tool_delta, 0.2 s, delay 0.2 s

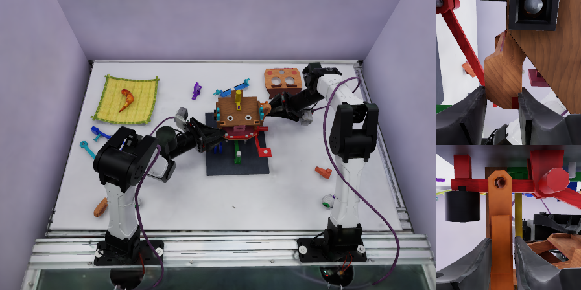R 185 865 620, -70 71 -3, 5 0 -100, 18. L 20 835 507, 84 3 54, 1 -100 4, 27. Camera 954, 1 87 49, 100 -1 0

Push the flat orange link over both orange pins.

R499502501501500500482 L500500500500500500473
